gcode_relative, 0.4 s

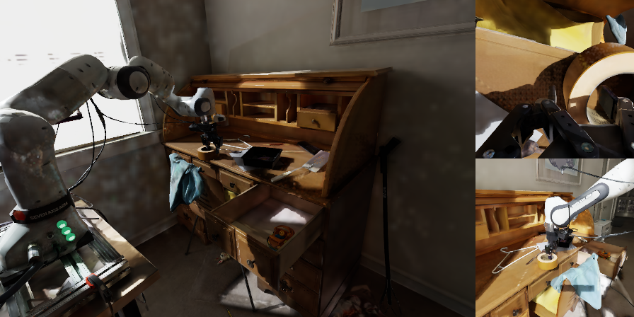R 765 127 222, 2 0 -100, -15 99 0, 51. Camera -58 -791 666, 69 62 -38, 64 -76 -7

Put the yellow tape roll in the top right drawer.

G91 G1 X-0.3 Y-0.3 Z-1.2 A-0.1 B0.0 C0.0 S50.4
